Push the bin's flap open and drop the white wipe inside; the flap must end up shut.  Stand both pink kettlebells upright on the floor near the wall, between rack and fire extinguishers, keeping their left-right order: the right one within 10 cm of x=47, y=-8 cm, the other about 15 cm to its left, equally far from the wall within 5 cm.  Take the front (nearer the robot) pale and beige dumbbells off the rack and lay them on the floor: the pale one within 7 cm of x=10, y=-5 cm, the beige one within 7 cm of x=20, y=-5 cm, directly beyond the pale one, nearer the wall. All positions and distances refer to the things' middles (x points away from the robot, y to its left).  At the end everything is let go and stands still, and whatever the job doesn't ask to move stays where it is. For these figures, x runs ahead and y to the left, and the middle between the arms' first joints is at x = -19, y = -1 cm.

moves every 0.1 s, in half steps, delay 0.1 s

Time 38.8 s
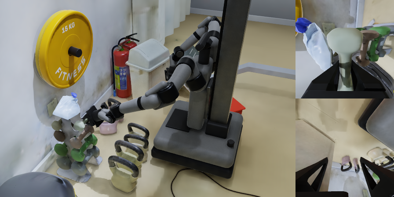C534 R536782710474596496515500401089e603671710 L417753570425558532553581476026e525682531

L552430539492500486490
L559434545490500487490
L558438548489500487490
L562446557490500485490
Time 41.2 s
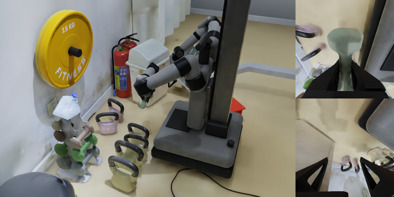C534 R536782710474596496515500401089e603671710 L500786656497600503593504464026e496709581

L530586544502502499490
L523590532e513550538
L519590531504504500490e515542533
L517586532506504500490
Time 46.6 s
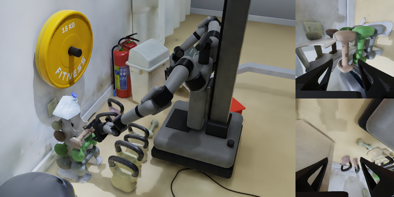C534 R537782710474596496515500401089e603671710 L419775567423555532550583477070e518691535

L494508496e500516494
L507512495
L505514485
L506512487
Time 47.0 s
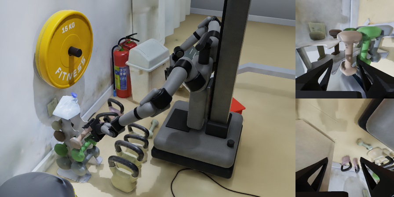C534 R537782710474596496515500401089e603671710 L416774569422552535548586480070e517694534

L504510488
L503506490
L500502496
hold
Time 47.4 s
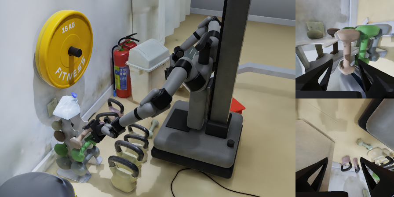C534 R537782710474596496515500401089e603671710 L417775567422553534548585479070e516695535

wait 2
L489514504
L476526510500502500500
L472532516
L470522527
L472520528
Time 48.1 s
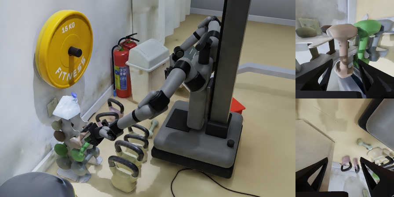C534 R537782710474596496515500401089e603671710 L412780567422554533549584478070e513699537

L475520523
L476518520e490536506
L477516522e491536506
L491512514502504499460
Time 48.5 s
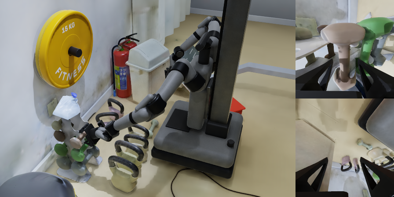C534 R537782710474596496515500401089e603671710 L407783569422553533549585478070e511704539

L500500500500500500500
L500500500500500500515
L509510501499502498535
L505510502501502497527
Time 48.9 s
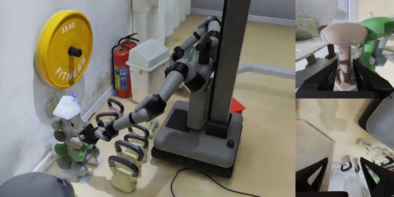C534 R537782710474596496515500401089e603671710 L407783569422553533548585477052e510705539

L501502504502500499507
L500498504
L500498504
L500496511502502499487
L501494513503502501487
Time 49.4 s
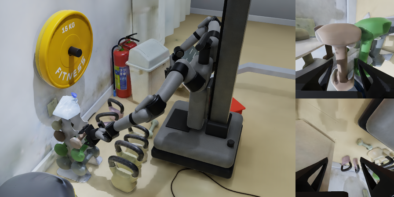C534 R537782710474596496515500401089e603671710 L408785569423554533549584477063e511705539

L501494513504502500494
L501494513
L499494513
L498496516503502501490
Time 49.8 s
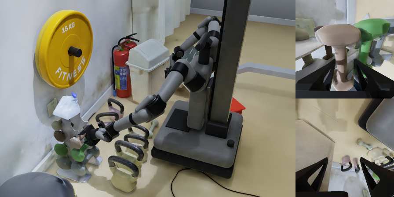C534 R537782710474596496515500401089e603671710 L408785570423554533550584478055e511706539

L495498515503500501490
L494496513503500501495e503512492
L496496512e503510492
L501500508
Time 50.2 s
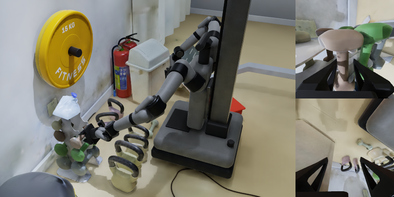C534 R537782710474596496515500401089e603671710 L407783573423553536549585480045e511706539

L502504495
L499500496
L499498496
hold
hold
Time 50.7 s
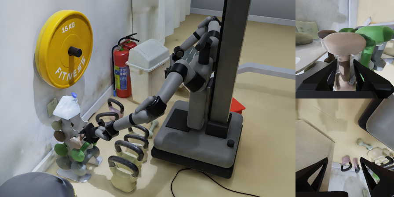C534 R537782710474596496515500401089e603671710 L407784573423553535549585479045e511707538

hold
hold
hold
L497498499500500500460
L497496497500500500460
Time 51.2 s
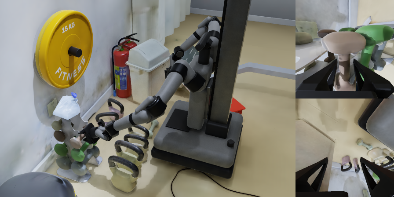C534 R537782710474596496515500401089e603671710 L407784573423553535549585479030e511707538

L497498499500502500471
L498498501500502500474
L499502498500500500474
L499502498500500500474
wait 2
L500502496
L500502496
hold
L483464500501498508490
L465428503505498517490
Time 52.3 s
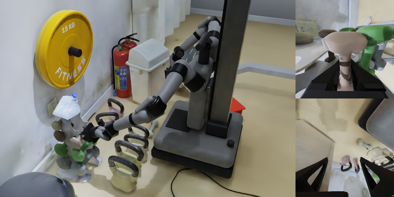C534 R537782710474596496515500401089e603671710 L407784573423553535549585479028e511707538

L474442504505498513490
L475444503505498513490
L477444503505498513490
L477444501503498514490
L476446499503498514490
L476444499503498514490e508494488
L471432498506498515490e507494486
L466422501505498517490
L466426501505498517490
L468426500505498517490
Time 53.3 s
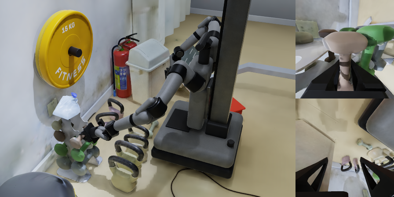C534 R537782710474596496515500401089e603671710 L407783573423553535549585480027e512708537

L468426500505498517490
L468426500505500517490
L466426501505500517490
L466426501505498517490
L467426498505498517490
L468426500505500517490
L468430502505500517490
L467432503505498517490
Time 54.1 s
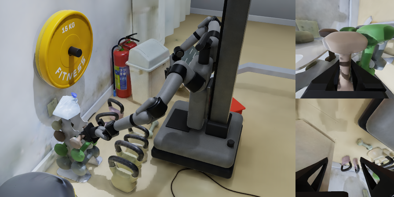C534 R537782710474596496515500401089e603671710 L407783572422553535549585480027e512707537

L467432503505498517490
L467432504506500515490
L467428504506500515490
L465424503504498516490
L467422503505498517490
L469420504505500517490
L475416503505500517490
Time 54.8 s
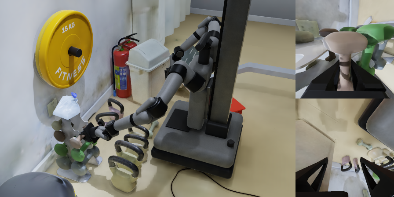C534 R537782710474596496515500401089e603671710 L407782572422553535549585480027e512706536

L480416504507498517490
L484414502507498517490
L484416504505500517490
L485412506505500517490e516474481
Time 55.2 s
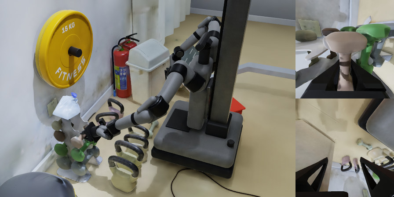C534 R537782710474596496515500401089e603671710 L410780570423553534549585480027e514704534

L485408506507500517490e518472480
L489408504507500517490
L494410502505500517490
L500410500505498517490
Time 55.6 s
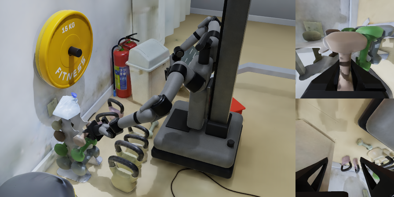C534 R537782710474596496515500401089e603671710 L415777569423554534550584479027e518699531

L499402503506500519490
L500406515501502513490
L501416525495502504490
L516426539493502494490
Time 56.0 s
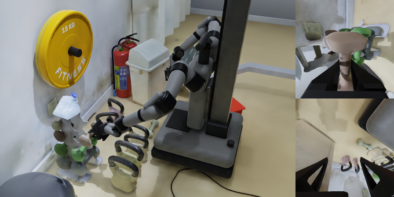C534 R537782710474596496515500401089e603671710 L423775568426559532555580477027e522693529

L532434548493502488490
L511434539
L505434539496502500490
L510434541491500495490
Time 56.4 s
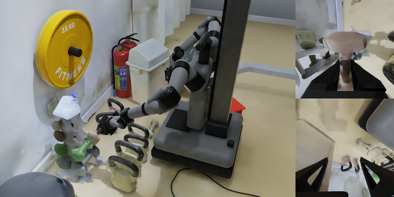C534 R537782710474596496515500401089e603671710 L434775573437573528567569472027e526686528

L508436542495502498490
L511444560497504497490
L518450566495502493490
L519452570495504493490
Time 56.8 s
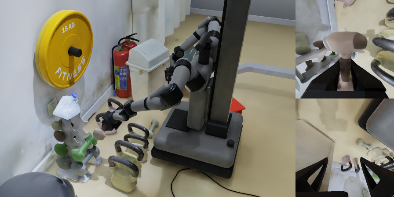C534 R537782710474596496515500401089e603671710 L442773578448583521577556469027e527684528

L515454582498506494490
L513456587497506497490
L515456591497506497490
L502458570499506503490
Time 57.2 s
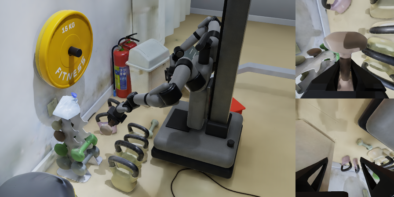C534 R537782710474596496515500401089e603671710 L450774588458589517583545467027e526684529

L497460574501508504490
L498462576499504503490
L506462590499504503490
L500460582502508506490
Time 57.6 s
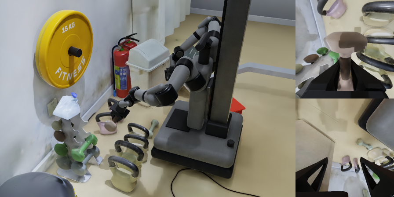C534 R537782710474596496515500401089e603671710 L454774596465593512587537467027e522687531

L503460589504512505490
L504462591501508504490
L505464593499506503490
L498462576502508506490
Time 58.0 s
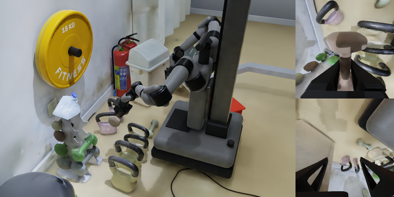C534 R537782710474596496515500401089e603671710 L459775608472595510589530466027e515691537

L500464582504508505490
L503466583501504502490
L508468590500504500490e459506559
L503466578504508505490e472498543
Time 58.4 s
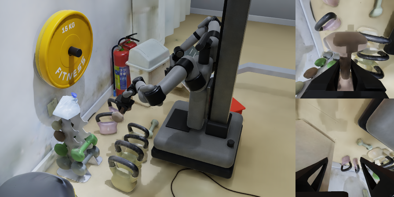C534 R537782710474596496515500401089e603671710 L463776619477597508591524465027e508695544

L507464583503508503490
L506466586501504502490
L510470591501502497490
L511468577504506500490
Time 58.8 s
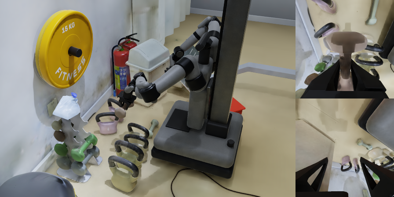C534 R537782710474596496515500401089e603671710 L466776628481598505591519465027e503697552

L517470581504508500490
L514472583502504499490
L517476592500502496490
L515472576504506499490
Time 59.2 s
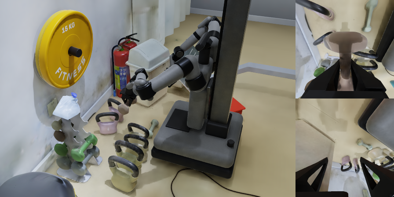C534 R537782710474596496515500401089e603671710 L470777638487599503593513464027e499700562

L523480579506508498490
L521490580503504497490
L527498588501504493490
L526490571505506496490
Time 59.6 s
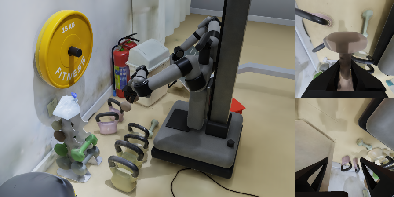C534 R537782710474596496515500401089e603671710 L474780650493600501593507464027e496703574

L532504569505508496490
L530520565502504495490
L533532571501504493490
L529512557502504495490
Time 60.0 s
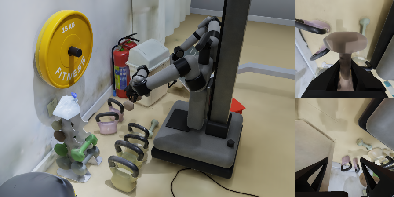C534 R537782710474596496515500401089e603671710 L477785657497600500593503464027e496707582

L528514555506506498490
L526528554506506500490
L526546554504504499490
L528526543503506497490
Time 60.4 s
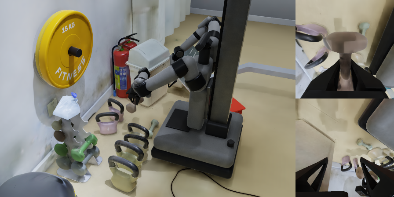C534 R537782710474596496515500401089e603671710 L481795662499600498593500464027e496714588

L529524545507508497490
L524530551509508501490
L523546551509506501490
L527524541507506497490
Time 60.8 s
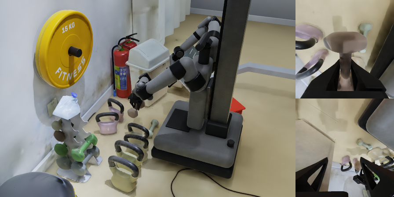C534 R537782710474596496515500401089e603671710 L483806663500600497593499464027e498721592

L529526540507508497490
L527534545508508499490e514524529
L524548549509508501490
L531522541506506498490
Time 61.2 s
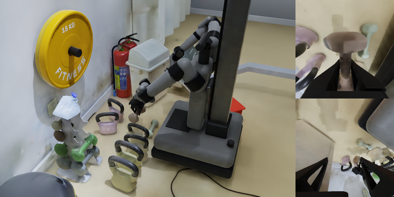C534 R537782710474596496515500401089e603671710 L484819663500600497593499464027e501728594

L535524544507508497490
L530532555510508498490
L526534554511508500490
L530528548507506497490
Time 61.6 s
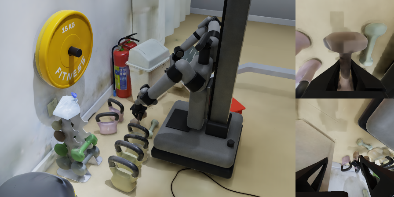C534 R537782710474596496515500401089e603671710 L486828664500600497593499463027e504733597

L529522551507506497490
L524516555511508500490
L523510558511508500490
L523508558510506498490
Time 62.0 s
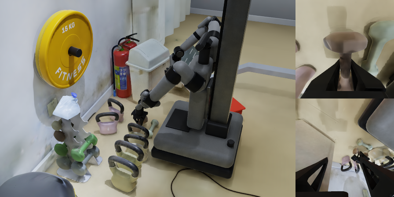C534 R537782710474596496515500401089e603671710 L488839663500600496593498462027e507739600

L520508556510506498490
L528504543507506497490
L500500500500500500490
L500500500
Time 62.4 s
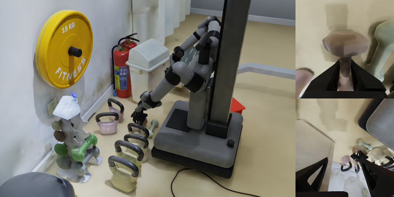C534 R537782710474596496515500401089e603671710 L487841663500600496593498463027e508740601

L504500505
L507498512
L512500508501502497540
L514506503501502497540
L520508501499502496538
L536518492496502491518
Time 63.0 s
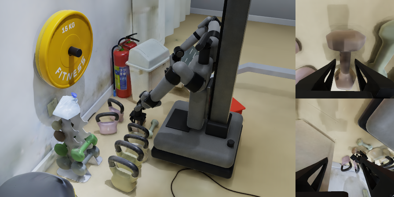C534 R537782710474596496515500401089e603671710 L483840663497600497593501464066e508739601

L538504498498504490500
L536492499499504492500
L535478501499502492500
L538472504499502492500
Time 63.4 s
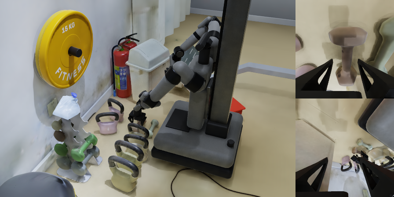C534 R537782710474596496515500401089e603671710 L483837663497600497593502464070e506737599

L538448502498504490500
L535426497496504491500
L530410499497502493500
L529410497497502493500
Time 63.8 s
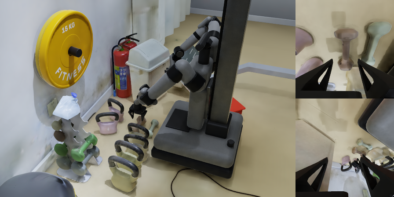C534 R537782710474596496515500401089e603671710 L484823664497600498593502464070e503731596

L532436494496502491500
L531458492496502491500
L533488491496502491500
L536508494496504491500
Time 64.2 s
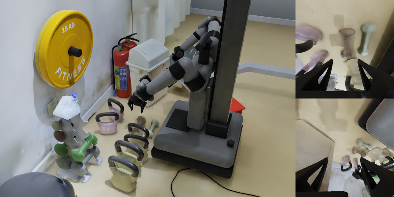C534 R537782710474596496515500401089e603671710 L483808664497600498593502464070e499723593

L535516495496502491500
L535516497496502491500
L535516497496502491500
L535516497496502491500
L526512496497502493500
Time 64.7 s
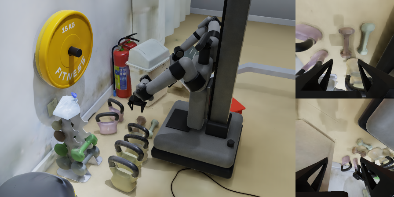C534 R537782710474596496515500401089e603671710 L484808663497600497593501464070e499722593

L522508500500502494500
L516504502
L510502503
L504502500
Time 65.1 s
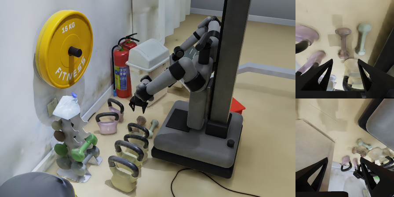C534 R537782710474596496515500401089e603671710 L486809663500600496593499464070e499723593

hold
hold
hold
hold
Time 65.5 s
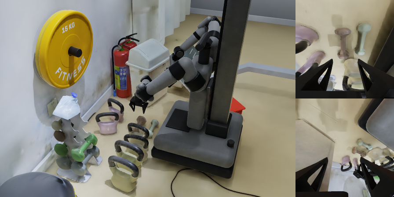C534 R537782710474596496515500401089e603671710 L486809662500600496593498464070e499723593

hold
hold
hold
hold
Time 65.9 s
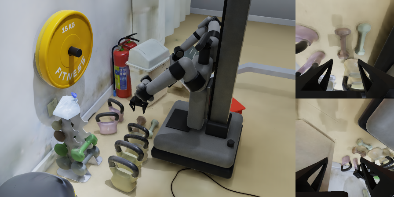C534 R537782710474596496515500401089e603671710 L486809662500600496593498463070e499723593

hold
hold
hold
hold
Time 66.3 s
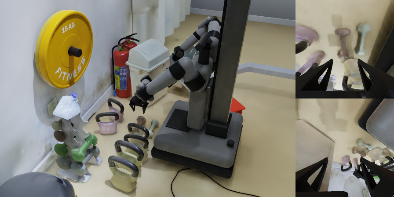C534 R537782710474596496515500401089e603671710 L486809663500600496593498463070e499723593

done
